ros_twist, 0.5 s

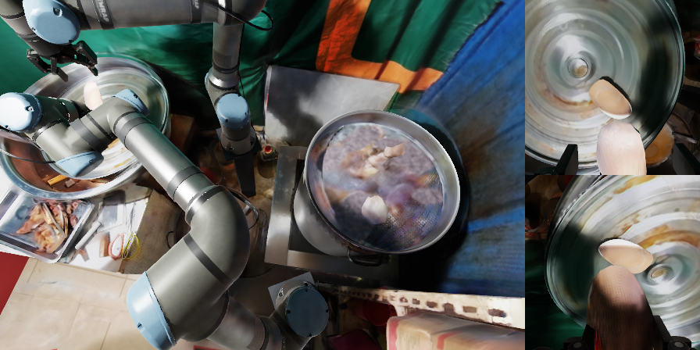R -411 380 1067, 7 51 -86, -98 17 3, 47. L -401 466 1158, 1 5 -100, 99 -11 1, 80. Camera -84 -218 1749, 12 34 -93, 94 -33 0

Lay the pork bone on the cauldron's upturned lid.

right_twist: {linear: {x: 0.005, y: 0.050, z: 0.120}, angular: {x: 0.00, y: 0.02, z: -0.05}}
right_gripper: {position: 0.007}
left_twist: {linear: {x: 0.000, y: 0.000, z: 0.000}, angular: {x: 0.00, y: 0.00, z: 0.00}}
left_gripper: {position: 0.080}
